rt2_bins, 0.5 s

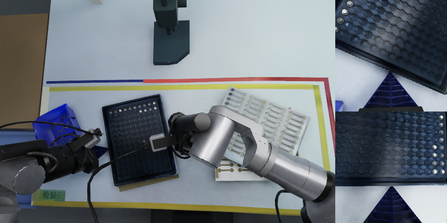R 332 57 21, 2 46 -89, 95 26 16, 0. L 269 283 18, 18 -43 -89, -78 -61 14, 0. Camera 305 1 717, 14 10 -99, 1 -100 -10

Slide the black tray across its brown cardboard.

0 124 127 128 127 129 131 255 119 126 128 130 125 128 255
